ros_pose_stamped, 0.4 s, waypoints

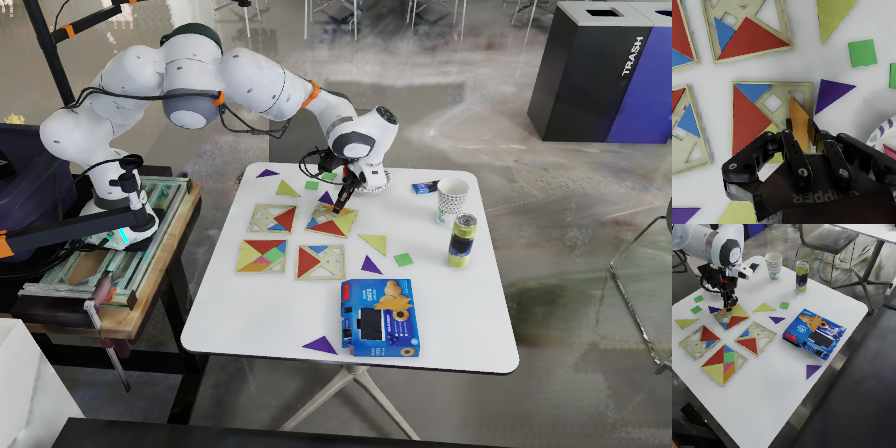R 565 140 25, -36 7 -93, 23 97 -1, 28. Camera 650 -979 920, -6 76 -65, 100 8 0
pose: {position: {x: 0.5651, y: 0.1397, z: 0.0252}, orientation: {x: -0.115, y: -0.975, z: -0.016, w: 0.188}}
gripper: {position: 0.0283}

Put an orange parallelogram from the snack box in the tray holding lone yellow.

pose: {position: {x: 0.5656, y: 0.1404, z: 0.0287}, orientation: {x: -0.105, y: -0.974, z: -0.021, w: 0.198}}
gripper: {position: 0.0267}
